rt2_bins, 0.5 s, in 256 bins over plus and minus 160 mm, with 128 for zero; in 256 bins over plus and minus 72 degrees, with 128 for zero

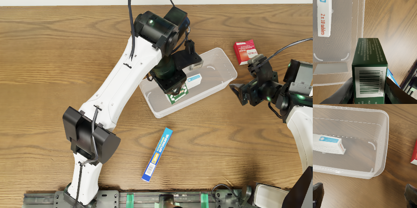R 359 -241 147, 60 44 -67, 55 -83 -5, 80. L 305 -14 219, -15 -27 -95, -83 -50 27, 26. Camera 25 34 900, 32 0 -95, -1 -100 0

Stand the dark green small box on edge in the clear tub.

0 180 100 120 122 139 115 24 147 146 112 144 120 119 194
